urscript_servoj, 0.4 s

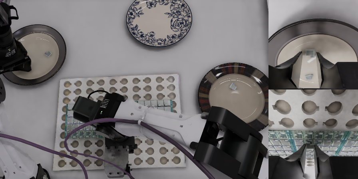R joints 68 131 104 -62 0 -116, 197 108 37, 0 1 -100, -7 100 1, 16. L joints 17 130 102 -68 -16 -113, 397 446 27, -20 22 -95, 77 64 -2, 28. Camera -2 5 854, 36 9 -93, 4 -100 -8
servoj([1.1885, 2.2818, 1.8151, -1.0863, 0.0045, -2.0229]) # right
rq_move(207) # right
servoj([0.2940, 2.2694, 1.7873, -1.1933, -0.2799, -1.9760]) # left
rq_move(173) # left

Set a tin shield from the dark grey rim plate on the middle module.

servoj([1.1937, 2.2805, 1.7895, -1.0637, 0.0259, -2.0029]) # right
rq_move(221) # right
servoj([0.3013, 2.2598, 1.7511, -1.1633, -0.2799, -1.9866]) # left
rq_move(170) # left
